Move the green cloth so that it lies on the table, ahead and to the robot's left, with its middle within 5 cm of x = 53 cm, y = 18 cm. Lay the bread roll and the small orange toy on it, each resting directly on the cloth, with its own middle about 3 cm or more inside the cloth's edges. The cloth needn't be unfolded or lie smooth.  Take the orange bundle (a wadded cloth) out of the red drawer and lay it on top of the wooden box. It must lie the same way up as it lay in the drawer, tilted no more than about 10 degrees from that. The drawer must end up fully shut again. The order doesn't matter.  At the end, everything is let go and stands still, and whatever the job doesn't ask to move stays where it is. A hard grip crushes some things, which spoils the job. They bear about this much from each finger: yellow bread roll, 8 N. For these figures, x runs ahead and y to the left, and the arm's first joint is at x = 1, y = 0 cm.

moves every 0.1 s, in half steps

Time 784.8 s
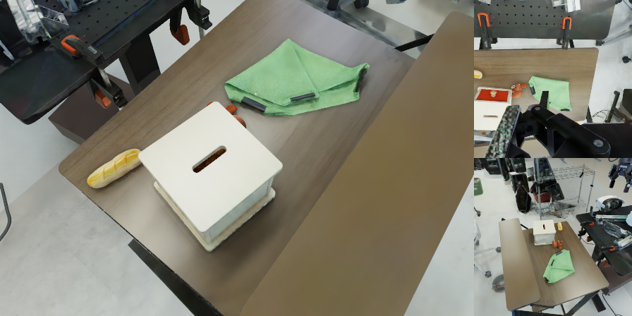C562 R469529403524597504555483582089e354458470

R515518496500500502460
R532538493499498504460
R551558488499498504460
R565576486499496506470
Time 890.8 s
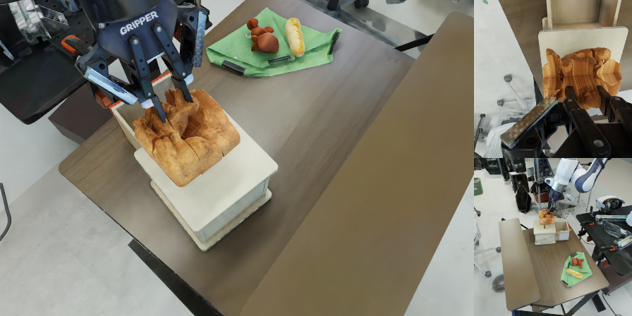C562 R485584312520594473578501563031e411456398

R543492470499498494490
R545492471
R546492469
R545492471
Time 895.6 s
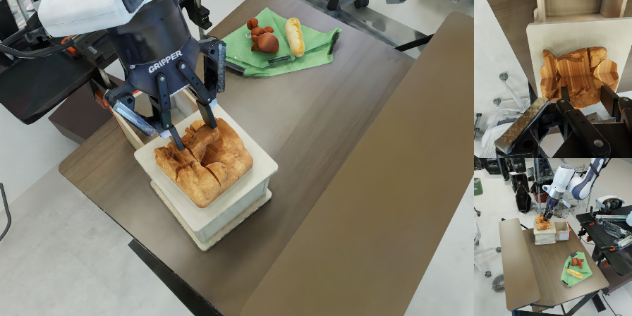C562 R490593309523593472578500562045e416463391

hold
hold
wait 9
R500480500
R500460500
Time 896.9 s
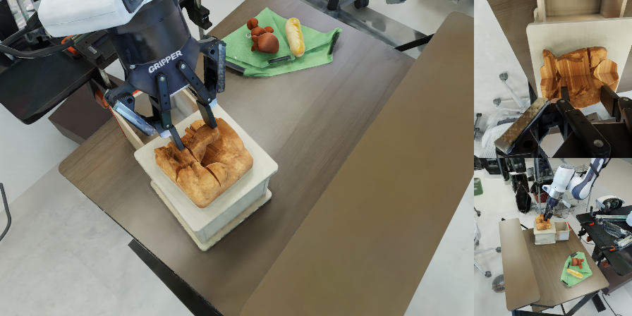C562 R491593309523593472578500563045e416462391

R498438502
R493420507
R470434534507500507500
R447454562512498512500
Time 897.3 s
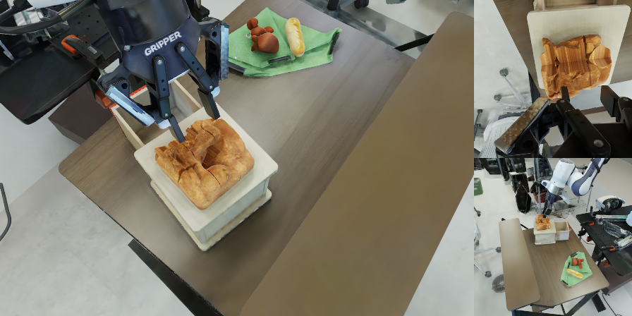C562 R492586308524593471578499562045e414460393

R444474572512498512500
R436490585514498512500
R429498590514498512500
R424504597516498515500
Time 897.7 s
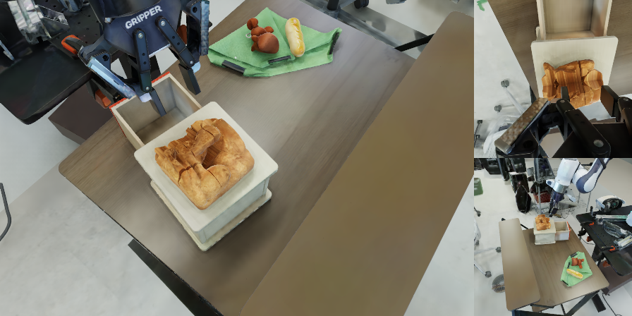C562 R484586318520595477578499562045e411455399

R439498577512498512500
R437502577512498512460
R437508579514498514460
R429518586516498515460
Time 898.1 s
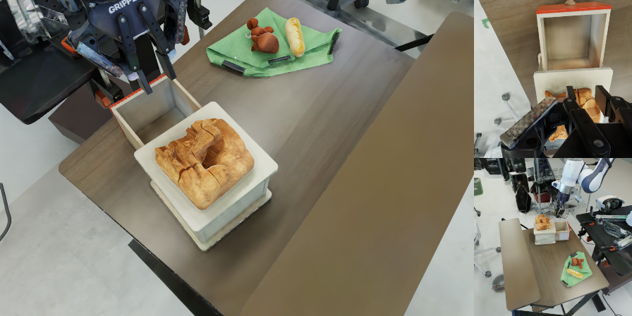C562 R477589327515597483578499562028e409452403

R445510568512498512468
R445516568512498512477
R442520570512498512487
R435530577516498515500
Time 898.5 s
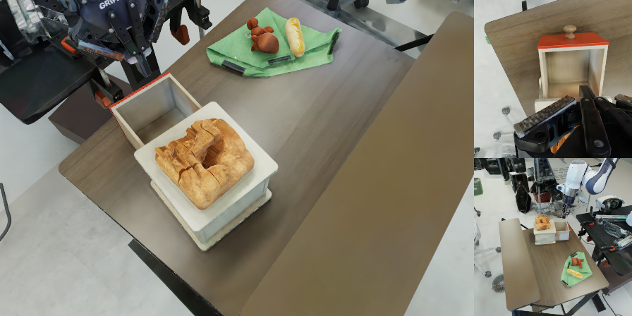C562 R471594336510599489578499563000e409451405

R446520560512498512500
R446524558512498512500
R442528558514498512500
R437534563516498515500
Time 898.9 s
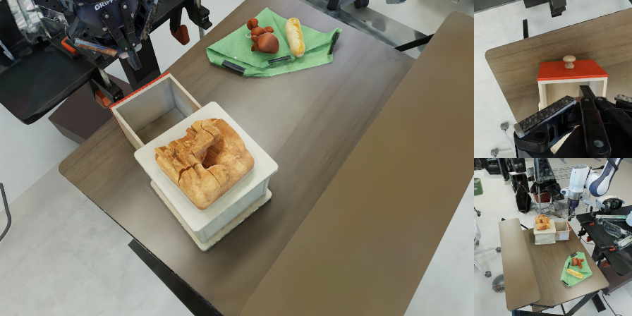C562 R464600344505600495578499563000e409451405

R440548559512498512500
R447560554511498510500
R464574537507498507500
R484578524
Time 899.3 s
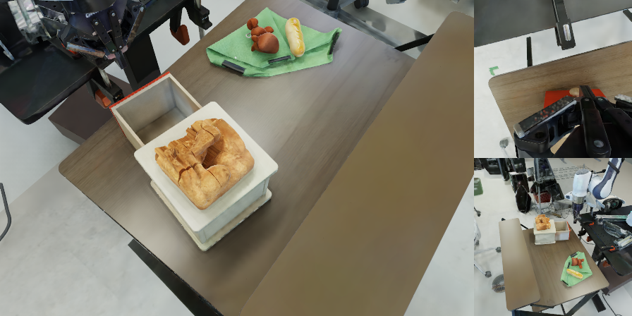C562 R456608351500600500577500563000e409453402

R498566512
R505560505
R509548497
R511542492
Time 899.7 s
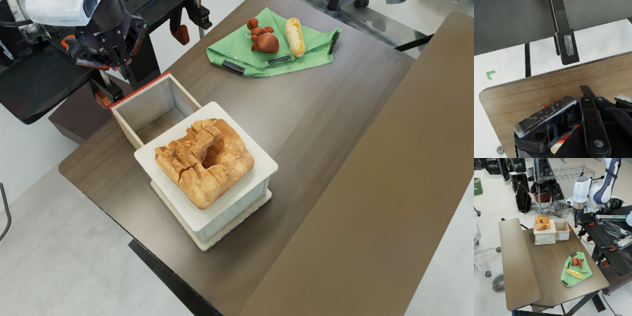C562 R455617353500600501577499564000e411457396

R511528492
R509524491
R509520491
R507520493
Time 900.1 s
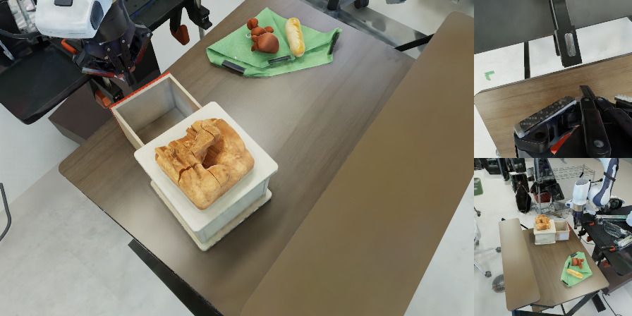C562 R456621353500600501577499563000e413460393

R507522493
R507522493
R507522493
R507516493
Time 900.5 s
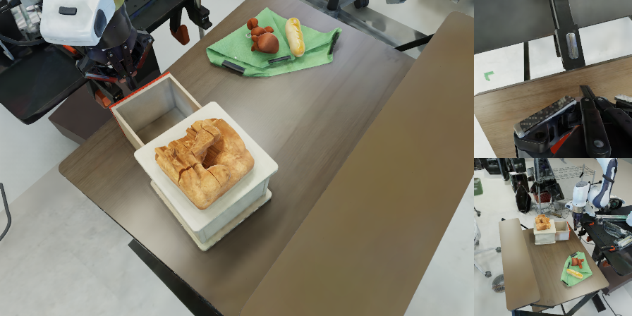C562 R456624353500600501577499563000e415462391

R507510493
R507504493
R507500493
R505500495
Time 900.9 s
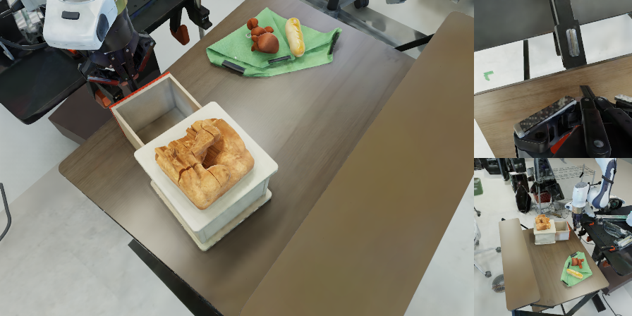C562 R456625352500600501577499563000e415463390

R504500499
hold
hold
hold
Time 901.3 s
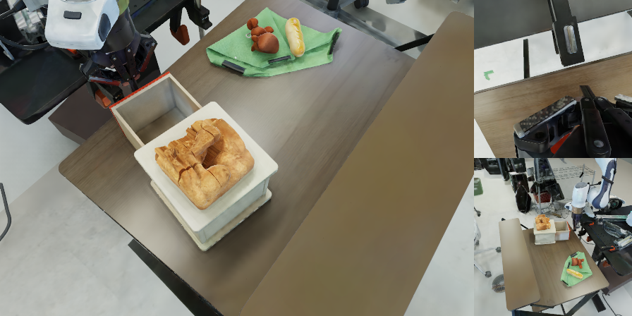C562 R457625352500600501578500563000e416463390

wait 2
R508500489496500497500
R518500477493500495500
R533500459489500492500
R545502446487500490500
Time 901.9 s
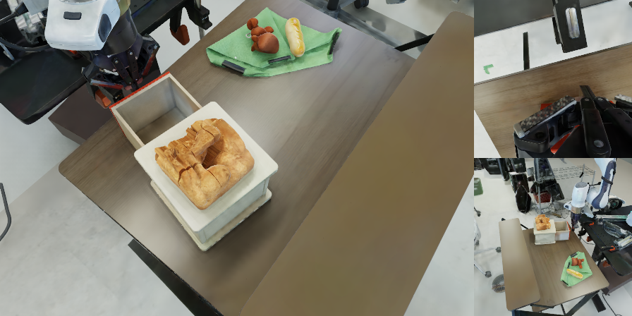C562 R459624348503600497578500563000e417464390

R553502438486500488500
R557504432484500487500
R558504428484500487500
R555506432484500487500
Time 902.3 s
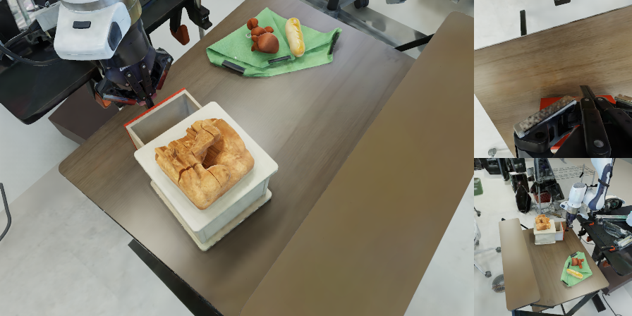C562 R467624339510599489578500563000e421467388

R543506448487500490500
R536506455489500492500
R530506462491500492500
R528504464493500493500
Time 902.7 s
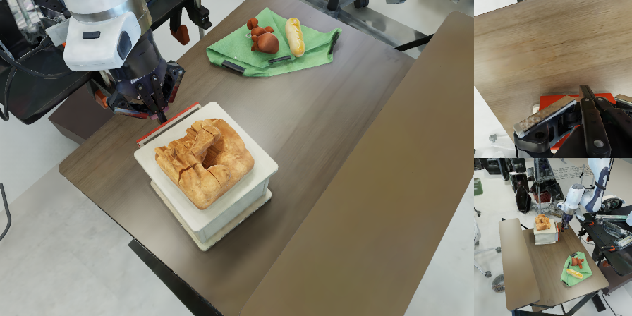C562 R473624333514598483577500563000e424470387

R521502473495500495500
R516502474
R514502478
R516502478498500498500
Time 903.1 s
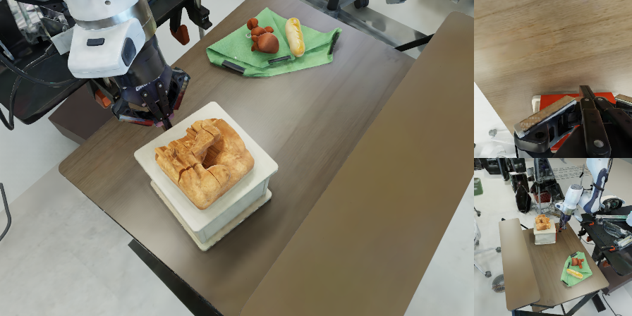C562 R475624329516597481577500563000e425471386

R512502486
R512502486
R512502486
R515500484
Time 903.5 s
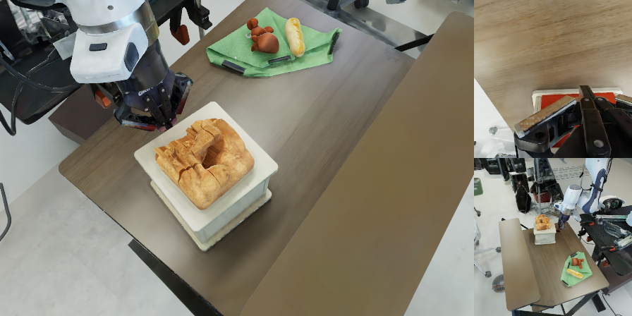C562 R476624327517597480577500563000e426472385

R512500488
R509500493
R505500497
hold
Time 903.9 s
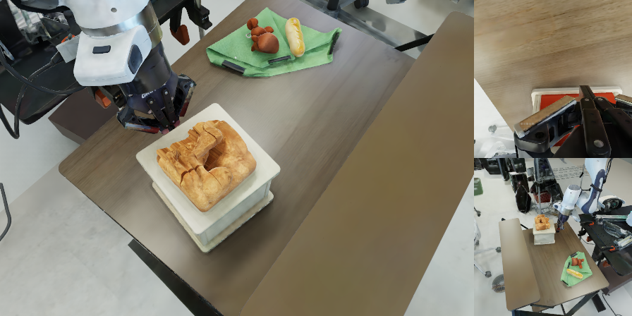C562 R478625326517596480577500564000e426473385

hold
hold
hold
hold
hold
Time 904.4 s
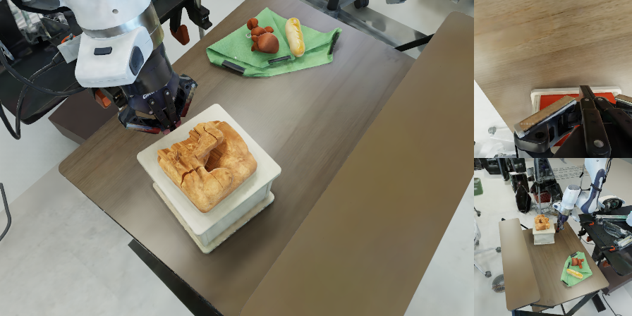C562 R478624326517597481578499563000e425473384

hold
hold
hold
hold
